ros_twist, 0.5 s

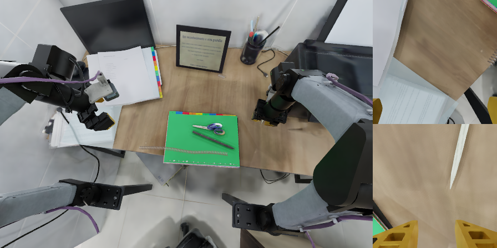R 346 -301 54, -4 0 -100, -27 -96 1, 29. L 282 259 174, 18 -21 -96, -77 -64 0, 92. Camera 96 -63 628, 34 9 -94, 12 -99 -5

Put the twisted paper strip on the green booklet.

right_twist: {linear: {x: 0.008, y: -0.024, z: -0.010}, angular: {x: -0.01, y: 0.00, z: -0.17}}
right_gripper: {position: 0.030}
left_twist: {linear: {x: 0.000, y: 0.000, z: 0.000}, angular: {x: 0.00, y: 0.00, z: 0.00}}
left_gripper: {position: 0.093}
